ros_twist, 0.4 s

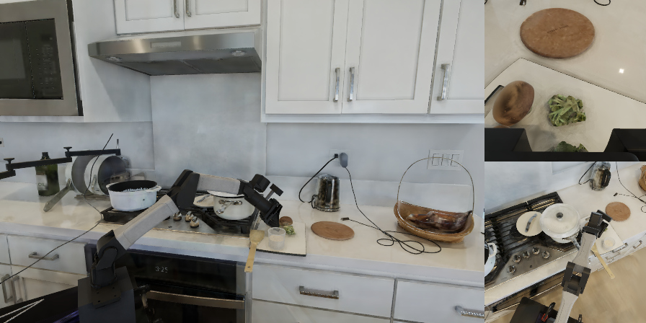R 651 -44 35, 70 -33 -63, -41 -91 3, 26. Camera -25 -814 497, 54 83 -17, 84 -54 1

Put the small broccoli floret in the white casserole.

twist: {linear: {x: 0.002, y: -0.001, z: 0.003}, angular: {x: 0.00, y: -0.01, z: -0.02}}
gripper: {position: 0.021}
